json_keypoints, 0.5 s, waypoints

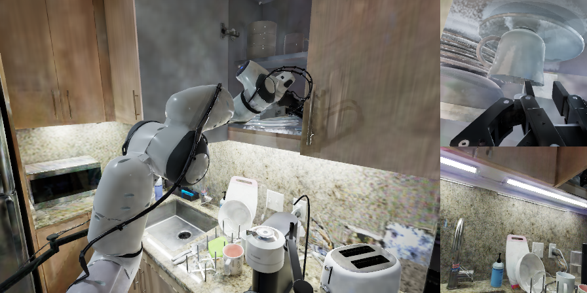R 671 -417 720, 58 -64 -51, 65 74 -20, 28. Camera -329 -386 800, 92 31 -22, 32 -95 0
{"arm": {"points": [601.5, -340.7, 781.0, 655.3, -435.1, 724.9, 686.3, -399.8, 715.5]}}

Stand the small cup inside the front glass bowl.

{"arm": {"points": [598.3, -340.4, 775.9, 650.8, -436.3, 720.9, 682.7, -401.5, 711.7]}}
